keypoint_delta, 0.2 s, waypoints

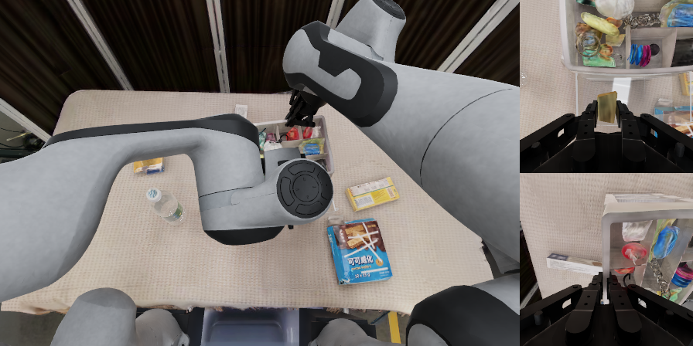R 85 610 391, -35 93 -4, 14 1 -99, 5. L 47 628 176, -3 97 22, 99 0 12, 24. Camera 849, 1 93 37, 100 -1 0

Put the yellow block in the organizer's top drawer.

R502509495505502496503501505 L510530506475499503523499507
